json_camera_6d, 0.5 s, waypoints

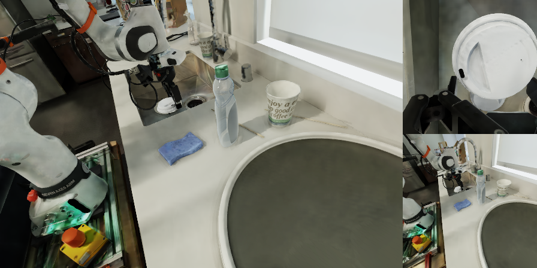R -106 -125 799, 19 73 66, -45 -53 71, 84. Camera 415, -18 -72 -67
{"arm": {"position": [-0.106, -0.125, 0.799], "rotation": [-0.870, 0.436, -0.228, -0.454, -0.532, 0.714], "gripper": 0.084}}

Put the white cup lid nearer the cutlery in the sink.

{"arm": {"position": [-0.085, -0.077, 0.882], "rotation": [-0.893, 0.402, -0.205, -0.418, -0.568, 0.708], "gripper": 0.060}}
